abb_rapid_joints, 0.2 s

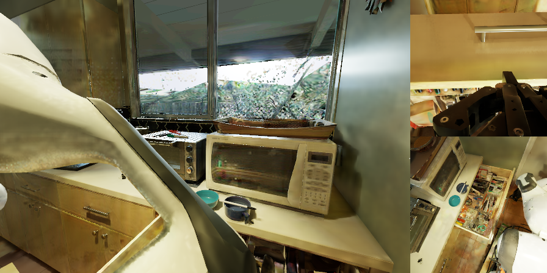R joints -66 22 -16 -119 49 128 -123, 181 -550 -14, 48 8 -87, -13 99 2, 0. Camera 33 -602 431, 86 49 -17, 49 -87 0
MoveAbsJ [-65.8,21.5,-16.0,-118.8,48.8,128.1,-123.5], vmax, fine, tool0;
g_MoveTo 0.0;

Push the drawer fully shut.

MoveAbsJ [-69.3,22.7,-15.1,-123.0,56.2,128.3,-134.1], vmax, fine, tool0;
